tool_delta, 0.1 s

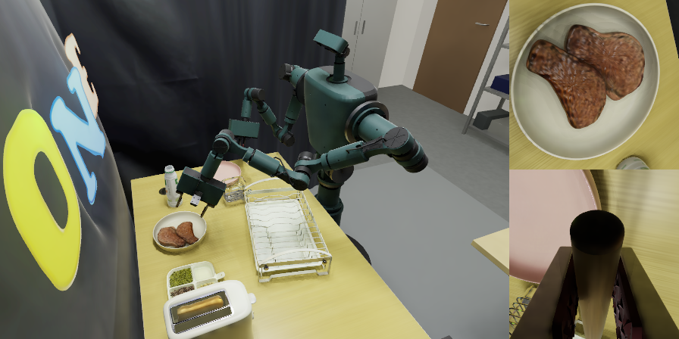R -69 846 1420, -15 90 -41, 90 29 32, 12. L -230 775 884, -44 90 -6, -90 -43 8, 85. Camera 962, 0 56 83, 100 0 0

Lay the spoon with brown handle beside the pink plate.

R524538535484491521488 L500500500500500500501
